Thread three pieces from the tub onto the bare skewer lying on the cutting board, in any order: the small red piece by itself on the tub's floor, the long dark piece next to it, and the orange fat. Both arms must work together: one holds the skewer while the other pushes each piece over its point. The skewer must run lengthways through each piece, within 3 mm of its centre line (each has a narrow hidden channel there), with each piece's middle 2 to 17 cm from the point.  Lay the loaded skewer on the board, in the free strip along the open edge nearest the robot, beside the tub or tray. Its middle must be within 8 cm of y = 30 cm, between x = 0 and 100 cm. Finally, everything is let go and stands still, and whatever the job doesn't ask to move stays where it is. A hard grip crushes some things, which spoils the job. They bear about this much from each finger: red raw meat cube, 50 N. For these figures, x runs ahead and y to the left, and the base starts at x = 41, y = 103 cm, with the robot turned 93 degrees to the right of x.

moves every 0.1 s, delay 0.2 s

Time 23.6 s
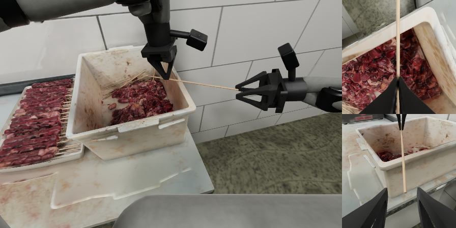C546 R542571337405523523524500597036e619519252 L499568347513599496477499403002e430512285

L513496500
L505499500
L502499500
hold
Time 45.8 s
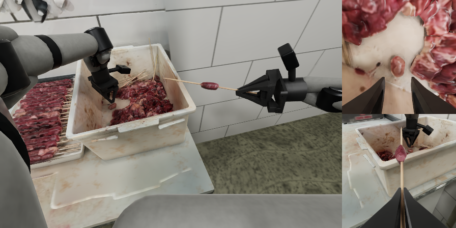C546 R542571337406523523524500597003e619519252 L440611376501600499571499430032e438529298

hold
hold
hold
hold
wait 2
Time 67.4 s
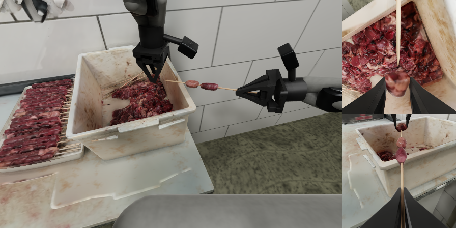C546 R542571337406523523524500597003e619519252 L489569350499600500477500403028e442493277

L511500498
L511500498
L511500497
L516500496
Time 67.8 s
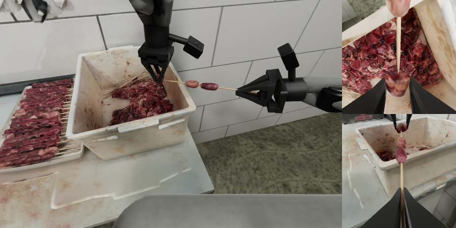C546 R542571337406523523524500597003e619519252 L492569349499600500477500403028e444493278

L518500496
L515500497
L511501498
L509500499
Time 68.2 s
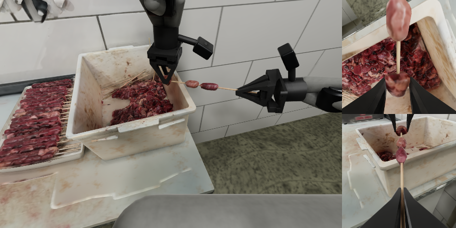C546 R542571337406523523524500597003e619519252 L498569348499600500477500403028e446493280

L511500498
L509500498
L507501498
L505500499
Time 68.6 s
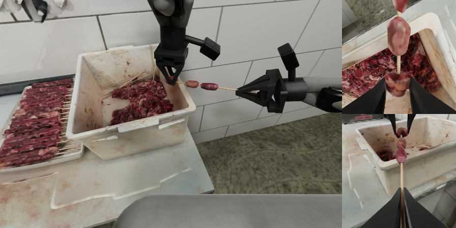C546 R542571337406523523524500597003e619519252 L501569347499600500477500403028e448493281

L506500499
L507500499
L507500499
L505500499
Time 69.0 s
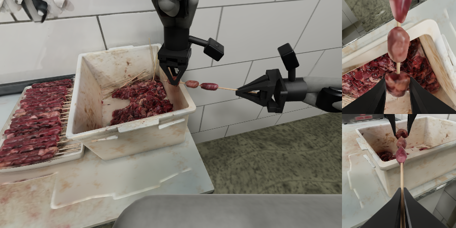C546 R542571337406523523524500597003e619519252 L503569346499600500477500403028e449493282

hold
hold
hold
hold
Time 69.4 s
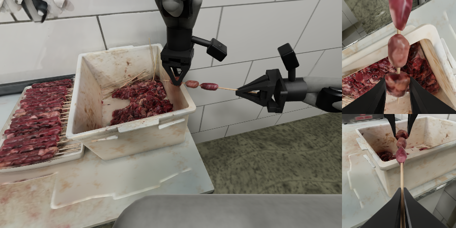C546 R542571337406523523524500597003e619519252 L504569346499600500477500403028e449493282

L501500500500500501515
L500500500500500500515
L499500500500500500510
hold
hold
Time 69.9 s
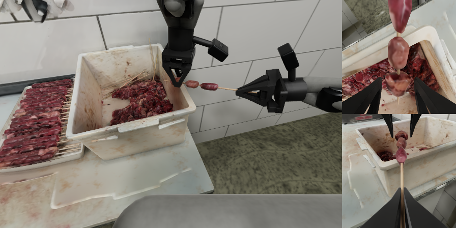C546 R542571337406523523524500597003e619519252 L505569346499600500477500403041e450492282

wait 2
L495495501
L491489502
L477477508
L466469512
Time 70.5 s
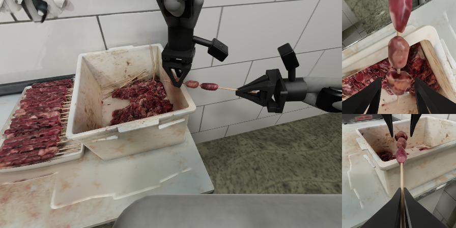C546 R542571337406523523524500597003e619519252 L504568346499600500476500403041e449492281

R495500496500498500498 L459470519
R490500491500495500498 L459477519
R476499478500489501498 L466484515
R466498467500484501498 L472488513
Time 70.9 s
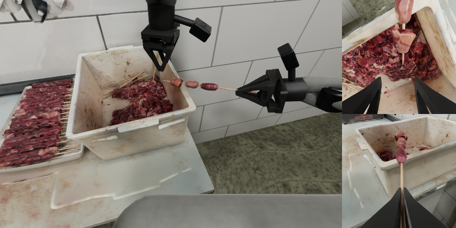C546 R542571336405523522523500597003e619520252 L493558351499600501476500403041e445490277

R459496461501481501498 L482492508
R459496461501480501498 L487495505
R459499462500480502498 L493498502
R461503464500482501498 L496499501
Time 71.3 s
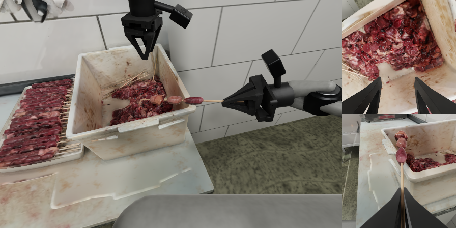C546 R528571324403523502502500600003e620524254 L484554356499600501476501403041e443491275

R468514471500486500498e497529514 L498499500
R474522478501489499498e494527515 L498499500
R483535490503493497498 L498499500
R487540498504497497498 L498499500e505496498
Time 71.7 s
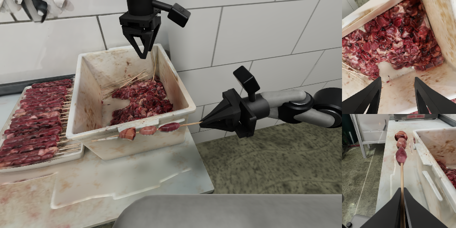C546 R515576310405523480479502598003e620536258 L483554356499600501476501403041e443491275

R490554496500500496498 L498499500e506496498
R491556496499500496498
R491553498500500497498e489532508 L503501499
R491553498500500497498e488530507
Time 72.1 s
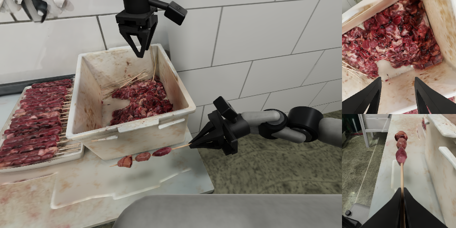C546 R510594309408531476475499597003e618550262 L481553356499600500477500403041e443490275

R493534499
R495514503
R497508501
R499510500
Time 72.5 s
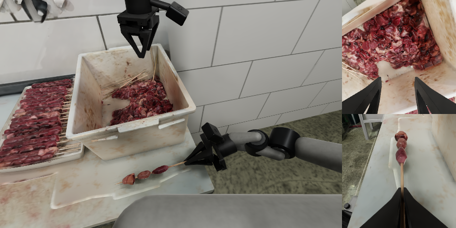C546 R508612308409534476475501597003e615560264 L482553356499600500477500403041e444490275

R500509500
R499506500 Le505496498
R499503500 Le505496498
L500498501
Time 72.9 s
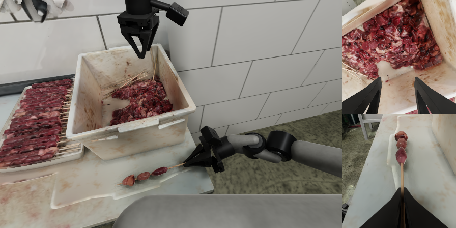C546 R508615308409534476475501597003e614563264 L482554356499600500477500403041e444490275

L500498501
hold
hold
R499500500501500500523
R500500501501500500523
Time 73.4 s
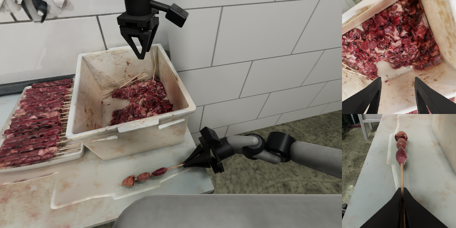C546 R508616308409534476475500597003e614563264 L482554356498600500477499403041e445489274

R500500500500500500518
hold
hold
hold
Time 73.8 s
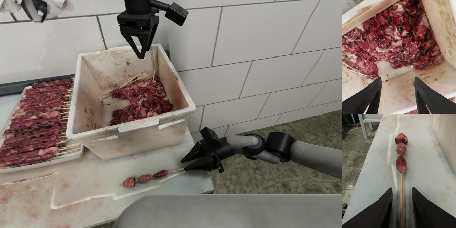C546 R508616308409534476475500597024e614563264 L482553356499600500477500403041e445489274

hold
R504495502
R509490503
R518479505
R523470506
R523471507
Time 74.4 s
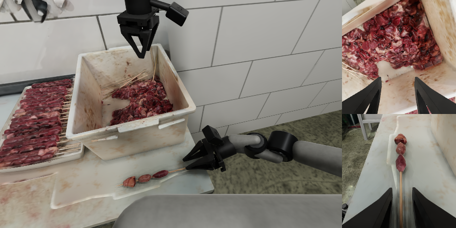C546 R510614308409533477475501597024e615561263 L482553356499600500477500403041e445489274

R520477506
R513485503
R508489502
R503494499
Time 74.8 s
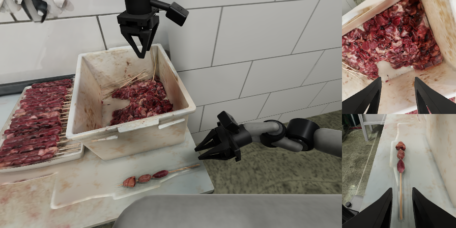C546 R518604311409534477476500597024e618551262 L482553356499600500477500403041e445489274

R502496500
R501497500
R501497500
R500498500
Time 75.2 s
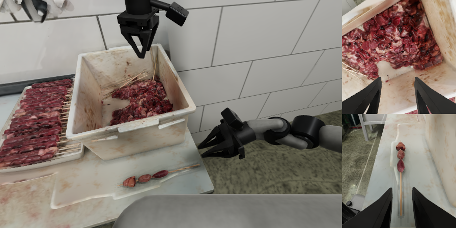C546 R519602311409534477475500597024e618548261 L482553356499600500477500403041e445489274

R500498500
R500498500
hold
hold
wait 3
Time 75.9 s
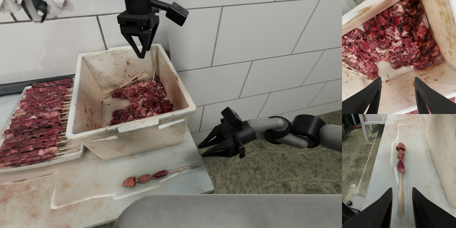C546 R519602311409534477475500597024e618548261 L482553356499600500477500403041e445489274

hold
hold
hold
hold
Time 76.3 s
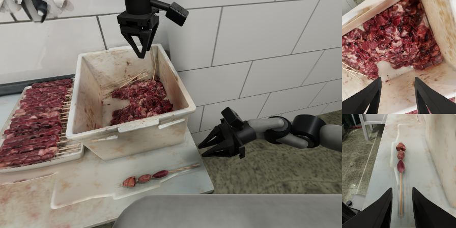C546 R519602311409534477475500597024e618548261 L482553356499600500477500403041e445489274

hold
hold
hold
hold
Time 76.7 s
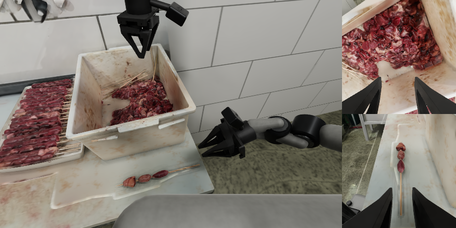C546 R519602311409534477475500597024e618548261 L482553356499600500477500403041e445489274

hold
hold
hold
hold
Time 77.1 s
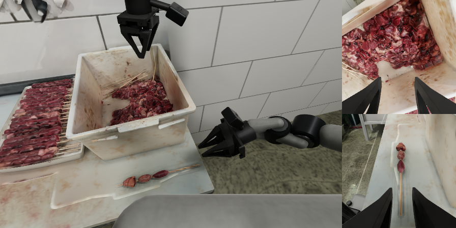C546 R519602311409534477475500597024e618548261 L482553356499600500477500403041e445489274

done
